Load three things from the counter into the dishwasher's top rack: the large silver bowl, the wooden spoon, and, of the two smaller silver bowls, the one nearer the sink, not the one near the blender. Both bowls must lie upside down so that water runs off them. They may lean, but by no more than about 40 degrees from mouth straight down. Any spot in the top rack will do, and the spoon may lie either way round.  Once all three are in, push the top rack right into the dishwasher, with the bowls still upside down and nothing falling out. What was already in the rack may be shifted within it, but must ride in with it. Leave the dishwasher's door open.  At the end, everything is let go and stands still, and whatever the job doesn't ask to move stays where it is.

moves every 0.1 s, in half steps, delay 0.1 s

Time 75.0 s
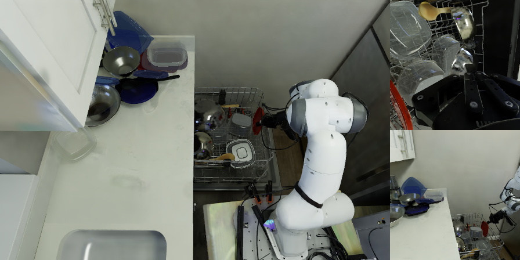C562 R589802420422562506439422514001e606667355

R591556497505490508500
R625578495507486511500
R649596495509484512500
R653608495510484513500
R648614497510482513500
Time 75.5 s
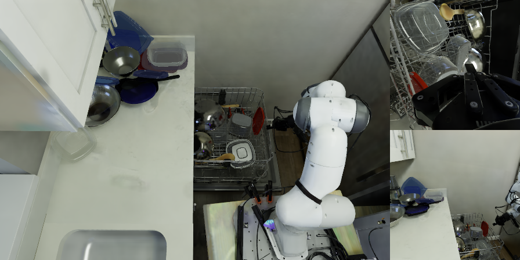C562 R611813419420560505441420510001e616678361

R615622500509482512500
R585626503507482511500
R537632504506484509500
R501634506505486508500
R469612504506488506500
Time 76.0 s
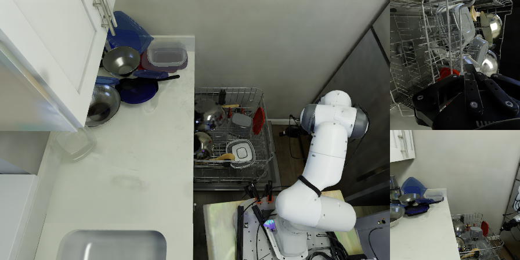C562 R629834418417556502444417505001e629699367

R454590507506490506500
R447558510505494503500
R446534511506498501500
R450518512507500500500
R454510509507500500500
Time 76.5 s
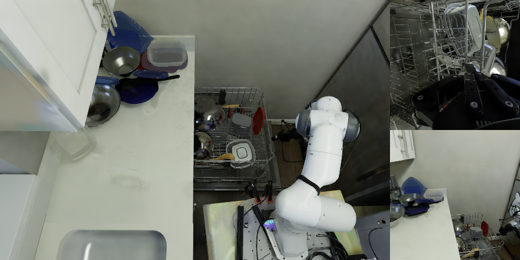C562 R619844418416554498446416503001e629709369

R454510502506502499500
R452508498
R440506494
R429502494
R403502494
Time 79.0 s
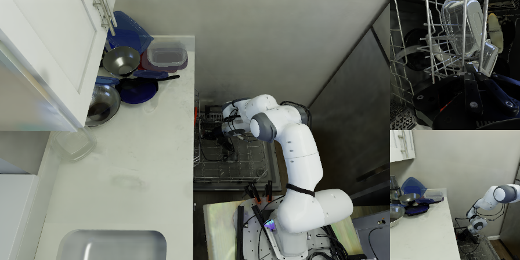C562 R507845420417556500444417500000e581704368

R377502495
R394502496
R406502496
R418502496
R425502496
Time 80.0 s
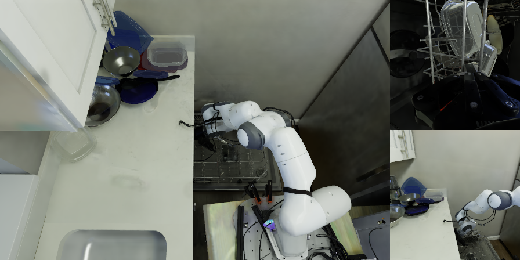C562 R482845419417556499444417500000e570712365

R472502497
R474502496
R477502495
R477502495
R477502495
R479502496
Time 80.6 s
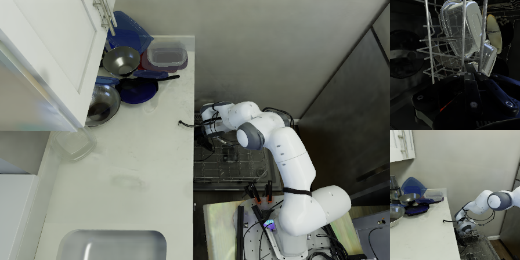C562 R481845419417555500445417501000e569712365

R484502495
R489502495
R489502495
R489502495
R489502495
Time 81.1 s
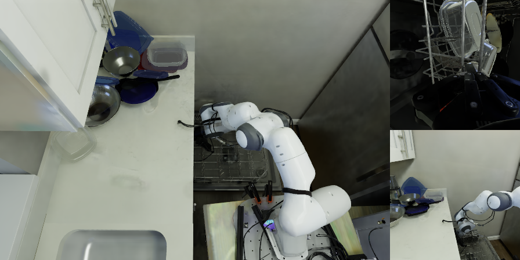C562 R480845419416555500445416501000e568713365

R489502495
R489502495
R489502495
R489502495
R489502495
R489502495
R498500496
R505500496
R531496496
R556494497
R590484494502498504514
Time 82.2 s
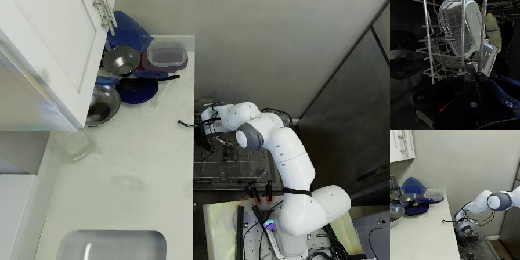C562 R480845419416555500445416501000e570712365

R625474495501498506511
R656462488499498509527
R670448483500498512518
R676440474499496513536
R675436464499494513527
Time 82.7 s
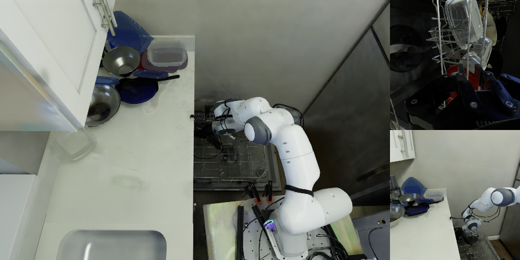C562 R497841424413549503451413501027e578707368

R670434456499494513537
R666434452497492512528
R652438450498492511534
R641444450498492511525
R609454452498494508521
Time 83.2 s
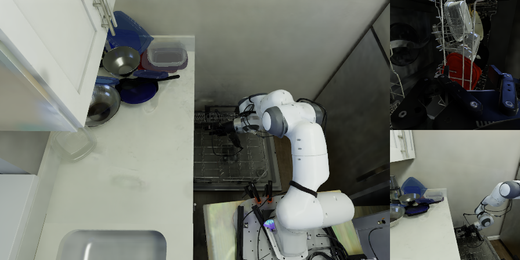C562 R525830425408539503461408501075e594698370

R583466452497494505512
R554478451497494501500
R535486451498492499500
R527490453498492499500
R524492456498492499500
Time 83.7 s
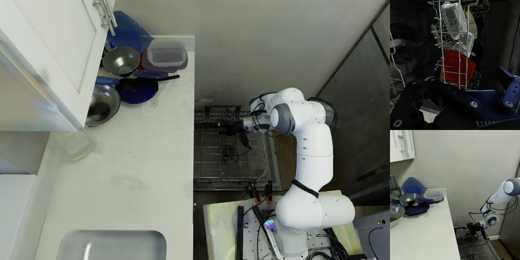C562 R532827424407537503463407501088e600695370

R526492457498492499500
R528494458499492497500
R526494465
R520494475
R512494484
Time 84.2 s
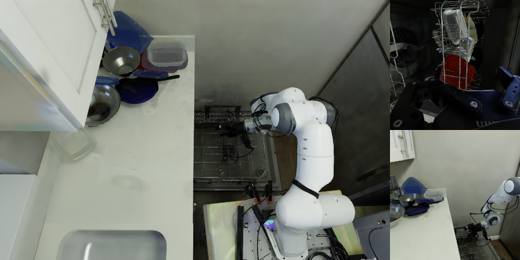C562 R535826420407537500463407500088e600693369

R504498493
hold
R496502502
R496504502
R496504502
R496504502
R496504502
R496504502
R496504502
R498504503
R498504503
R500504504
R500504504
R500504504
R500504504
R500504504
R499504502
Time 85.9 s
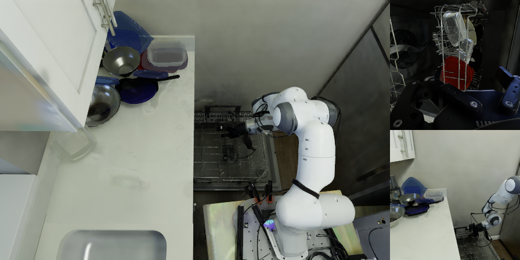C562 R536825418407537500463407500088e601692369

R499506502
R499506502
R500504500
hold
hold
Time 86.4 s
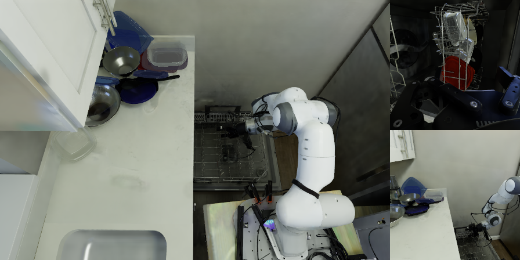C562 R536826419407537500463407500088e601692369

hold
hold
hold
hold
hold
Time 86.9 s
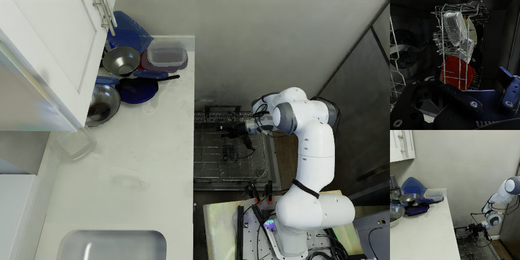C562 R536826419407537500463407500088e601692369

done
